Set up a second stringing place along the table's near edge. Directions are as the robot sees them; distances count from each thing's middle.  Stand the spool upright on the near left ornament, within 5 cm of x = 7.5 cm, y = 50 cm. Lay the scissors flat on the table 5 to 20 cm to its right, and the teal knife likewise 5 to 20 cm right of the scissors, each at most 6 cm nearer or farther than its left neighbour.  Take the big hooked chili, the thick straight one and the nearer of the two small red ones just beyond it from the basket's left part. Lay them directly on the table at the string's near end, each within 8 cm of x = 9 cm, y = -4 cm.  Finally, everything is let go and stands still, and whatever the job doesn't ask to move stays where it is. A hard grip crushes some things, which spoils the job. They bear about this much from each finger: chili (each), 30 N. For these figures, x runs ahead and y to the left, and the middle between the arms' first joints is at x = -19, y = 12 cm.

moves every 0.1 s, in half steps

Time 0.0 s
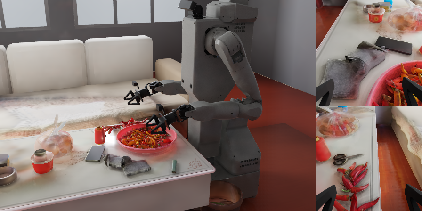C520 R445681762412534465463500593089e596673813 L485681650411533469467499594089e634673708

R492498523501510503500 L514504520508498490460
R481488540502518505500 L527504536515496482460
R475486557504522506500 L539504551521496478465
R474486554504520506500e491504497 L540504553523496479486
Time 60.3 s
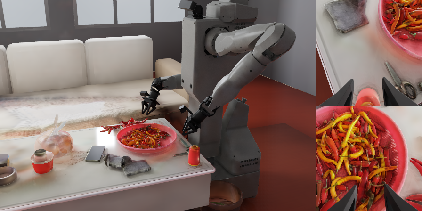C520 R477690726460570441422508562035e561671845 L530679634437577507511499599037e630556597

R520506452513480500500e350472538 L504494489500494500500
R519504447513480500500e353474518 L497496501
R527506439513478500500e353476499 L497498503
R533508433513476499500e350474485
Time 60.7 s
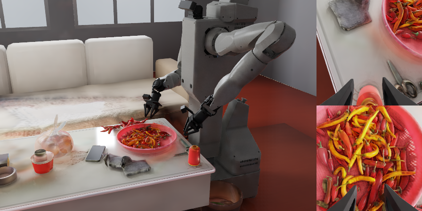C520 R483692717469575442415505552035e538667849 L532679632437577506508499600037e630554598

R535508428513476499500e345474471
R536508424515474499500e339470456
R539512418517474500500e333466443
R542512413517472500500e329462426
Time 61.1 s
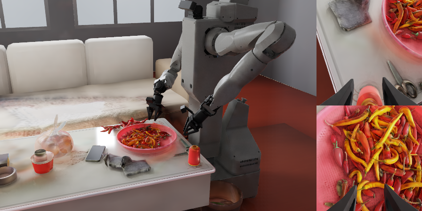C520 R488693709476578442411505545035e524665845 L532679632437577506508499600037e630555598

R547514407519470501500e326460411
R549516401521468501500e325456395
R549518403521468501500e333454387
R543514411518472502500e347454395
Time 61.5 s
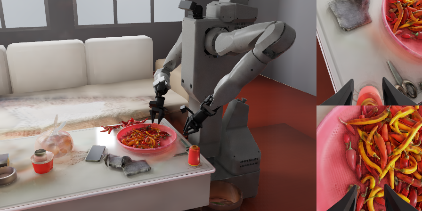C520 R495695700483582445406504535035e508662837 L532679632437577506508499600037e630555598

R536520419518472502500e361452396
R526524429518474504500e376452403
R516524438515478506500e390452411
R511520447513482505500e405454422
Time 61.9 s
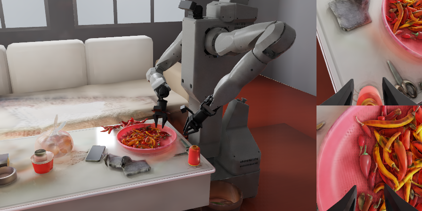C520 R500699692489586449403503525035e495658827 L532679632437577506508499600037e630555598

R502512460509488505500e420456439
R492508469504494506500e435460457
R486506480e452464474
R485506488
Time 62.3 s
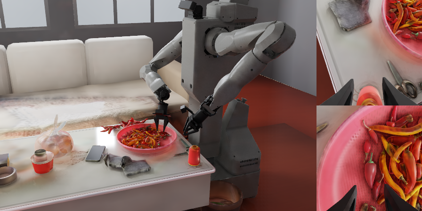C520 R501701686490586451402500521035e484651819 L532679632437577506508499600037e630555598

R488508491
R496516494e471474487
R499512497e472474490
R491498497
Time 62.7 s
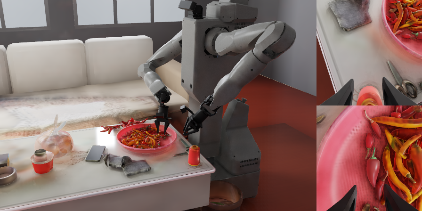C520 R502705687491587452402501521035e481649817 L532679632437577506508499600037e630555598

R481484489
R493494495
hold
hold
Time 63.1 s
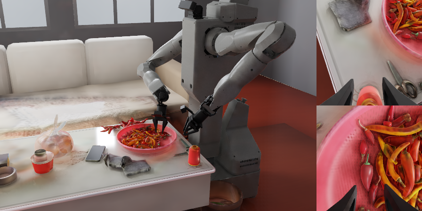C520 R500703686489587451402500521035e480648817 L532679632437577506508499600037e630555598

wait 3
R505526493
R509546488
R510540491
R512534491501498496500
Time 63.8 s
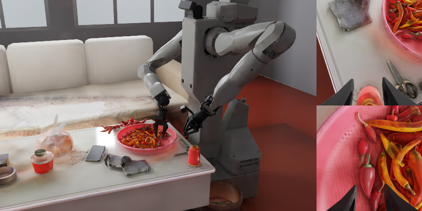C520 R500710685489587452402499521035e481649815 L532679632437577506508499600037e630555598

R502530490e495498485
R499528487e495500485
R495522490
R499510491
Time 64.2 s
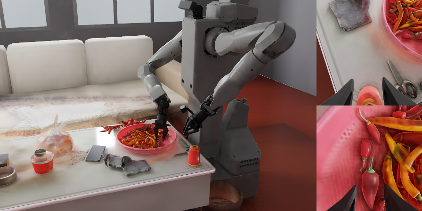C520 R500715683489587452402499521035e481650812 L532679632437577506508499600037e630555598

R500510494
R500512494
R500514494
R502516494
